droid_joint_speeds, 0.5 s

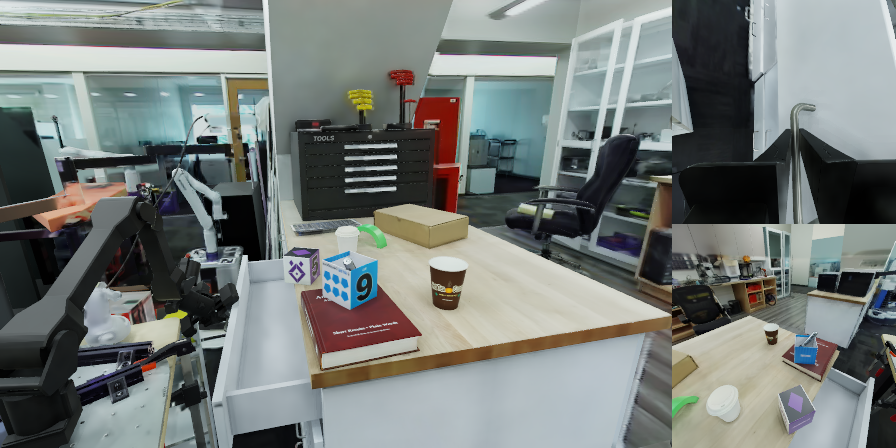R joints 70 152 77 25 24 -28, 242 464 -115, 58 42 -70, 80 -15 57, 4. Camera 246 -472 414, 35 90 -27, 93 -37 -3

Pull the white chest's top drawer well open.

[0.04, -0.01, -0.02, 0.01, 0.01, 0.03, 1.00]
